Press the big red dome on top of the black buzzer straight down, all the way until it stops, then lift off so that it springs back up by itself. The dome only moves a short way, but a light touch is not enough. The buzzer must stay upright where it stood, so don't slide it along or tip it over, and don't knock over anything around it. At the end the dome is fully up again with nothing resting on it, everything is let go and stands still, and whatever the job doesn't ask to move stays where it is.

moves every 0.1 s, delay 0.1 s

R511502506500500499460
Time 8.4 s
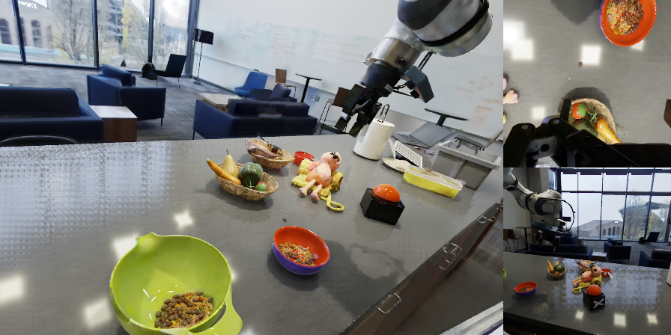C524 R567539403473596492429475434088e639438308

R522504512501500498460
R544508525501500495460
R562511534502500494460
R573514541502499492460
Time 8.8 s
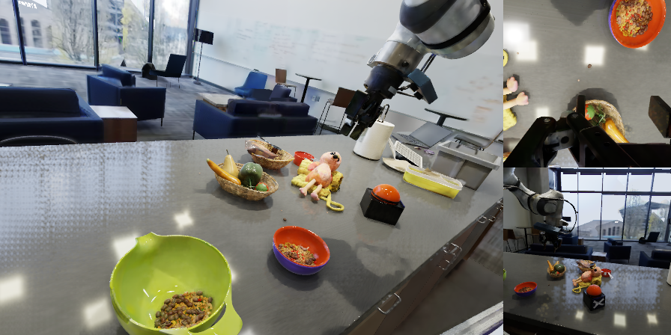C524 R574541407476597493428477435060e639438309

R576514543502499492460
R575515545502498492460
R574516546502498491465
R573519547502498491474
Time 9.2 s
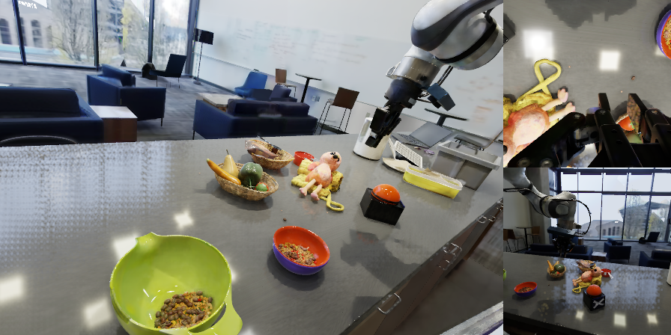C524 R597545418482598495426484435021e639438313

R573522548502498491484
R572526549502499491494
R572529550502499491500
R569532548502498491500
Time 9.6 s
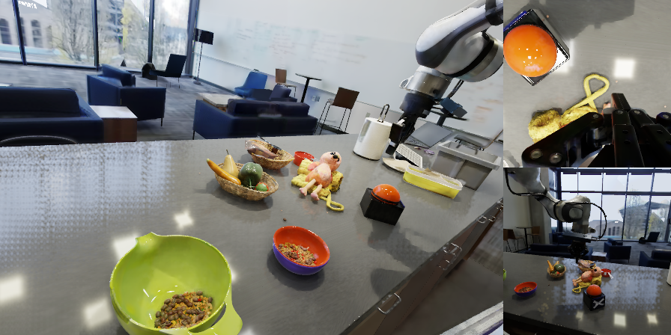C524 R619552430490599497425490435000e637439323

R566534547502498491500
R553530539502498492500
R541526533502498493500
R525516523502498495500
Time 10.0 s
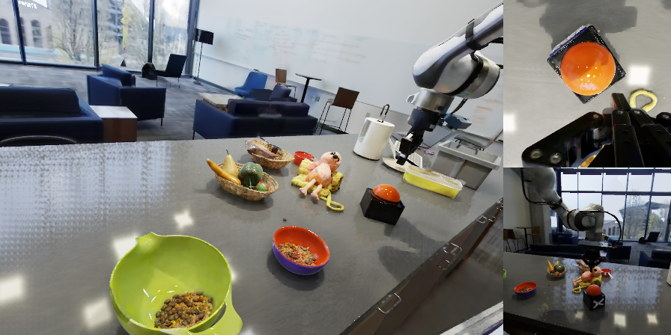C524 R637562440497600498424497435000e635442334

R513507516501498497500
R507500511501498498500
R505497509502498498500
R505496507
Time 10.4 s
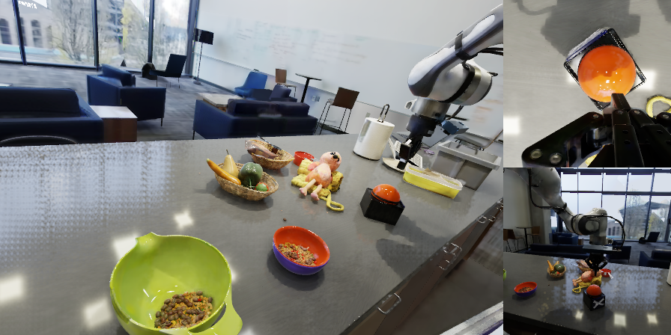C524 R641565443499600498424499435000e633444339

R505497506
R504498505
R503499503
R503500502
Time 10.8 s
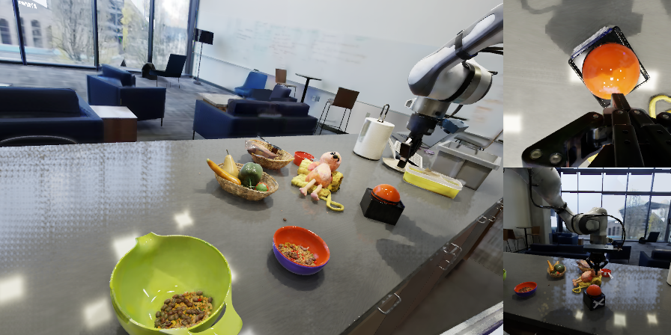C524 R641565445500600500425500434000e633444340

hold
hold
hold
hold
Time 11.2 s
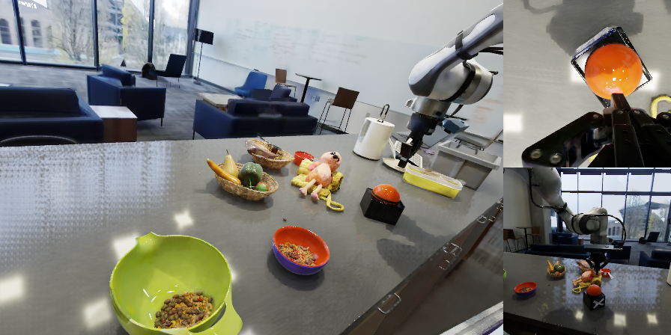C524 R642564445501600500425501434000e633444340

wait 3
R497512497
R495524495
R494536493
R493544492
R491540494
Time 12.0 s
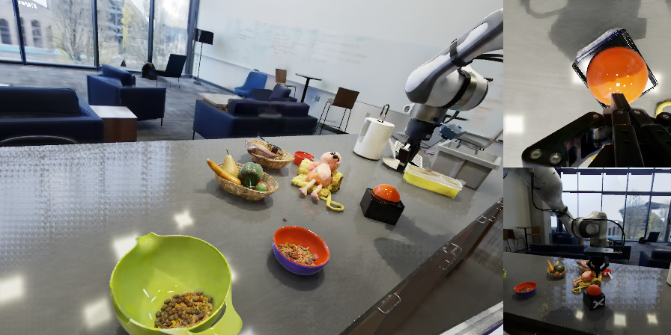C524 R643570445503600500425502434000e632445342

R492533495
R492524497
R493517497500501503500
R493513496500501503500
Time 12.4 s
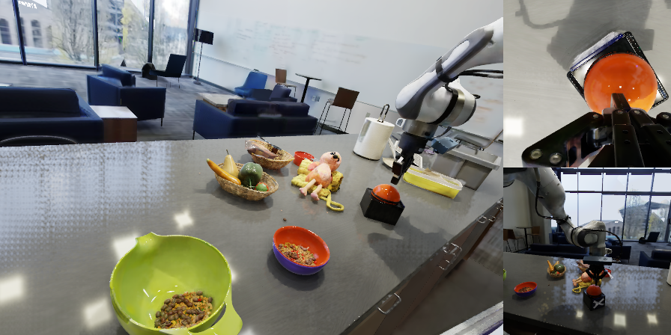C524 R642580444503600500425502433000e630448348

R493511494500501503500
R494507495500501503500
R493505495501501503500
R493504495501501503500
